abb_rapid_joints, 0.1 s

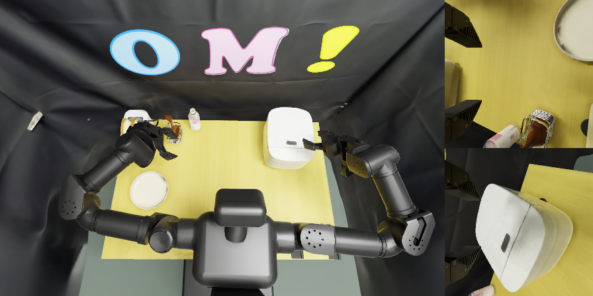R joints -100 -98 76 -120 83 -68 -2, 438 -364 291, 61 31 -73, -46 89 0, 80. L joints 63 99 81 -128 -140 -53 70, 389 266 255, 4 -45 -89, 100 10 0, 90. Camera -25 44 1283, 38 0 -93, 2 -100 0
T_ROB_R: MoveAbsJ [-99.9,-97.8,75.6,-119.7,83.4,-68.0,-1.7], vmax, fine, tool0;
T_ROB_R: g_MoveTo 79.5;
T_ROB_L: MoveAbsJ [62.6,99.0,81.4,-128.2,-139.6,-53.3,69.9], vmax, fine, tool0;
T_ROB_L: g_MoveTo 89.7;

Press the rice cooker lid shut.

Stop;
